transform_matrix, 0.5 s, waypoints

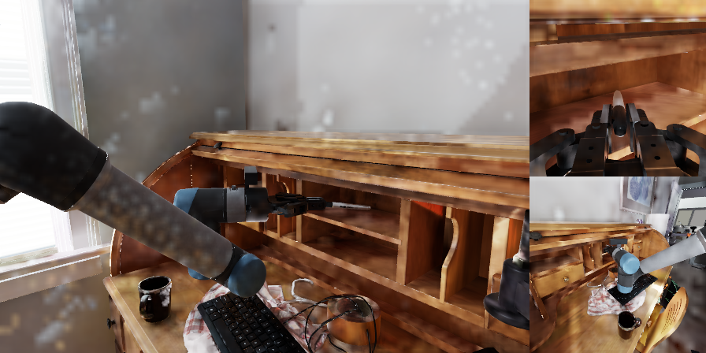R 856 16 272, 84 -54 -2, -54 -84 0, 12. Camera 338 -492 457, 59 79 -17, 80 -60 -2
matrix: 0.013 -0.543 0.840 0.856 -0.014 -0.840 -0.542 0.016 1.000 -0.005 -0.018 0.272; gripper: 0.012

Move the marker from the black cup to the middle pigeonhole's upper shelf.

matrix: 0.013 -0.539 0.842 0.886 -0.009 -0.842 -0.539 -0.003 1.000 -0.001 -0.016 0.260; gripper: 0.000
